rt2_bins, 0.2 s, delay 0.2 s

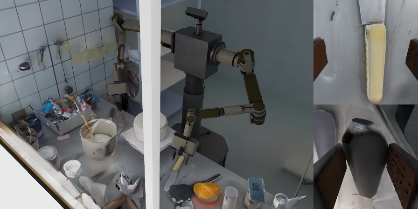R 363 -456 64, 20 26 -94, -80 61 0, 38. L 539 303 82, 20 -4 -98, 27 -96 10, 77. Camera 1584 1051 1366, -61 -55 -56, -67 74 0

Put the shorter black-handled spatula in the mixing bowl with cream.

0 150 138 144 130 121 131 255 128 128 128 128 128 128 26
